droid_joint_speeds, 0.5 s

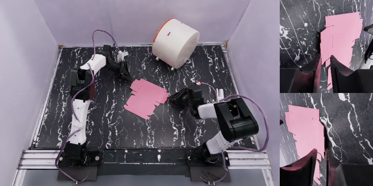R joints 15 90 24 27 -12 63, 323 -155 35, 70 39 -60, -33 -56 -76, 17. L joints -11 144 116 -47 52 -1, 456 82 40, 2 -81 -58, -32 -56 77, 17. Camera -194 11 966, 51 1 -86, 0 -100 -1

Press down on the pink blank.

[0.03, 0.13, 0.00, 0.15, 0.02, 0.02, 0.82, -0.02, 0.01, -0.09, 0.13, -0.01, -0.03, 0.82]
